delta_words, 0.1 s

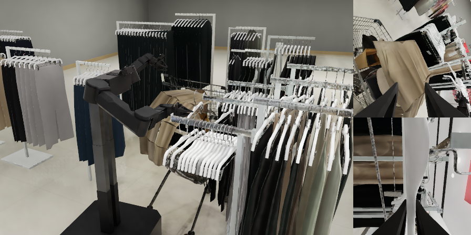R 84 586 1682, 97 0 -24, 0 -100 0, 13. L -86 482 2474, 85 42 -31, 12 -74 -66, 39. Camera 1793, 0 34 94, 100 0 0

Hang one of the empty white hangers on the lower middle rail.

R right 7 up 1 away 4 tipaway 1 cw 1 close 13 L open 1
